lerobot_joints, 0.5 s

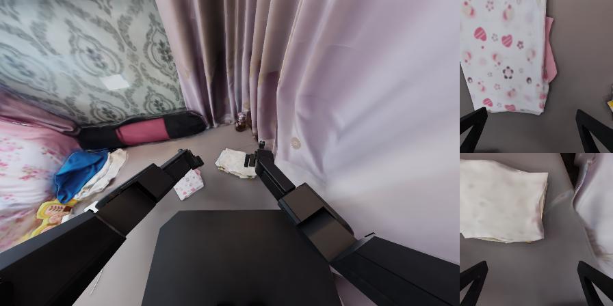R joints -16 4 31 -70 -18 -39 66, 538 -122 172, 24 -5 -97, -19 -98 0, 99. L joints 29 -17 -46 51 67 51 -47, 541 255 112, 4 6 -100, 58 -81 -3, 99. Torso joints 302. Base. Camera 221 24 808, 53 1 -85, -1 -100 -1
{"right_j1.pos": -16.5, "right_j2.pos": 3.9, "right_j3.pos": 31.4, "right_j4.pos": -69.8, "right_j5.pos": -18.1, "right_j6.pos": -38.5, "right_j7.pos": 66.0, "right_grip.pos": 99, "left_j1.pos": 28.9, "left_j2.pos": -17.4, "left_j3.pos": -46.4, "left_j4.pos": 50.9, "left_j5.pos": 67.3, "left_j6.pos": 51.4, "left_j7.pos": -46.7, "left_grip.pos": 99, "t1.pos": 301.9, "forward.pos": 0.0, "left.pos": 0.0, "turn_left.pos": 0.0}

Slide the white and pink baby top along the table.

{"right_j1.pos": -16.5, "right_j2.pos": 4.2, "right_j3.pos": 32.0, "right_j4.pos": -71.8, "right_j5.pos": -17.6, "right_j6.pos": -39.4, "right_j7.pos": 68.1, "right_grip.pos": 100, "left_j1.pos": 28.9, "left_j2.pos": -18.7, "left_j3.pos": -48.1, "left_j4.pos": 53.8, "left_j5.pos": 68.8, "left_j6.pos": 53.6, "left_j7.pos": -47.0, "left_grip.pos": 99, "t1.pos": 309.4, "forward.pos": 0.0, "left.pos": 0.0, "turn_left.pos": 0.0}
